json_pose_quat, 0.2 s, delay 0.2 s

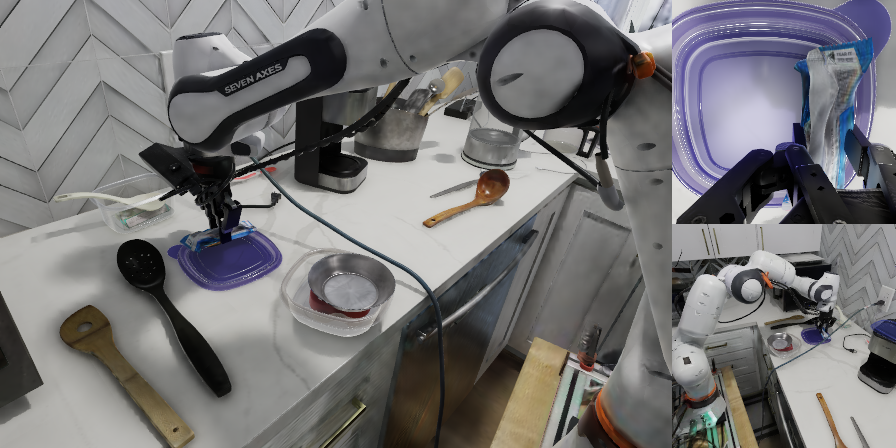R 698 89 29, 0 0 -100, 98 -21 0, 34. Camera 152 509 476, 47 -70 -53, -80 -59 6
{"arm": {"position": [0.698, 0.089, 0.029], "rotation": [0.001, 0.779, 0.627, 0.000], "gripper": 0.034}}

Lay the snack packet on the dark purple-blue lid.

{"arm": {"position": [0.697, 0.090, 0.030], "rotation": [0.000, 0.778, 0.628, 0.000], "gripper": 0.000}}
